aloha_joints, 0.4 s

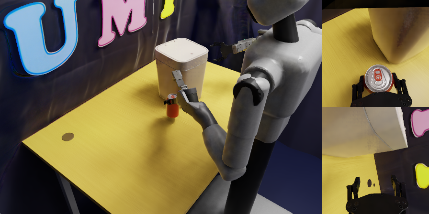R joints -34 57 21 -97 -15 -29 18, 438 -385 222, 82 46 -35, 45 -14 88, 72. L joints 3 9 27 -113 -3 54 -7, 430 2 123, 65 -45 -61, -56 -83 1, 64. Camera -201 900 956, 48 -62 -62, -79 -62 0
[0.049, 0.149, 0.471, -1.971, -0.056, 0.950, -0.121, 0.89, -0.589, 0.993, 0.371, -1.698, -0.256, -0.502, 0.309, 1.00]

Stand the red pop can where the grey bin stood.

[0.050, 0.256, 0.262, -1.965, -0.132, 0.926, -0.198, 0.70, -0.589, 0.993, 0.371, -1.698, -0.256, -0.502, 0.309, 1.00]
